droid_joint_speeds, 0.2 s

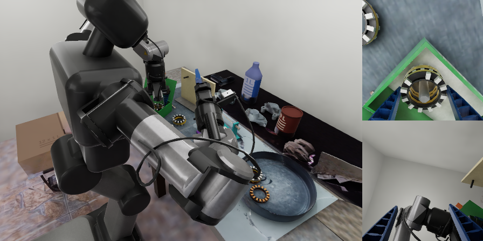R joints -29 -82 52 -126 -49 -38 0, 344 -50 272, 41 87 29, 30 17 -94, 75. L joints -94 76 -91 -129 -86 -65 -52, 274 179 44, -3 -8 -100, -94 35 0, 64. Camera -111 -650 659, 42 67 -62, 84 -54 0

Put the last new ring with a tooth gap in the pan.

[0.00, 0.00, 0.00, 0.00, 0.00, 0.00, 0.00, 0.25, -0.02, 0.02, 0.02, -0.01, 0.01, 0.00, 0.02, 0.47]
